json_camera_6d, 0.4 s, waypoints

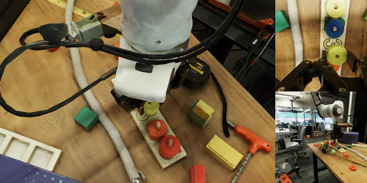R 22 22 547, -1 48 88, 86 -43 25, 35. Camera 560, 2 -47 -88
{"arm": {"position": [0.022, 0.022, 0.547], "rotation": [-0.504, -0.760, 0.411, 0.864, -0.435, 0.255], "gripper": 0.035}}

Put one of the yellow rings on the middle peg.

{"arm": {"position": [0.020, 0.024, 0.551], "rotation": [-0.511, -0.765, 0.392, 0.859, -0.447, 0.249], "gripper": 0.018}}
